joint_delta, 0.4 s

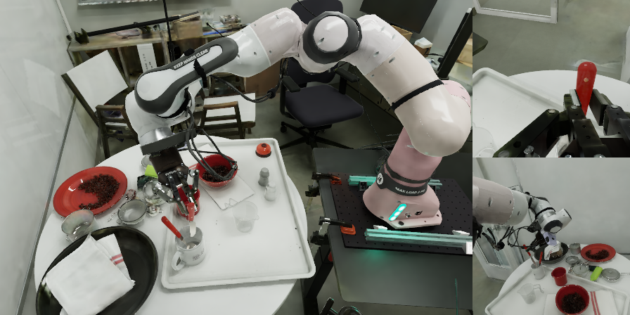R joints -29 58 41 -76 14 91 57, 593 170 239, -51 67 -54, 80 60 0, 15. Camera 444 570 778, 6 -74 -67, -100 -8 0

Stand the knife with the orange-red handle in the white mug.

R527554483561477493492485
